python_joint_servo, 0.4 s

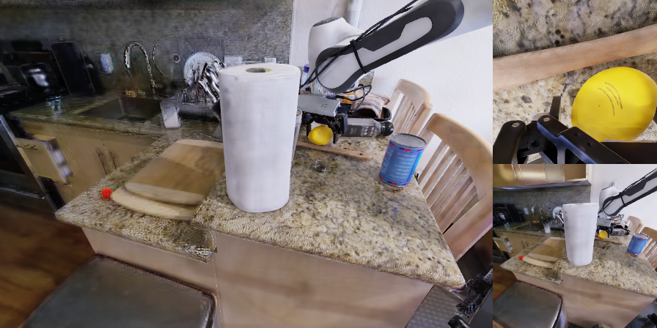R joints 9 31 -5 -90 -9 121 82, 696 15 11, 2 -18 -98, 96 27 -3, 85. Camera 236 612 365, 71 -46 -53, -55 -83 -2
arm.servo_j([0.151, 0.547, -0.090, -1.565, -0.161, 2.107, 1.434])
arm.gripper.move(0.085)

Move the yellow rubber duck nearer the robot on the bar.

arm.servo_j([0.148, 0.539, -0.089, -1.584, -0.156, 2.134, 1.432])
arm.gripper.move(0.059)
